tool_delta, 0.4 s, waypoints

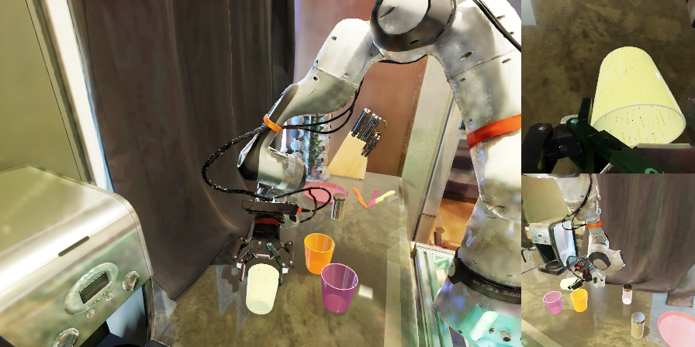R -5 466 448, -13 53 -83, -99 0 16, 89. Camera 502, 0 38 92, 100 1 0

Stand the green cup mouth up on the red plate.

R501499501500500500496
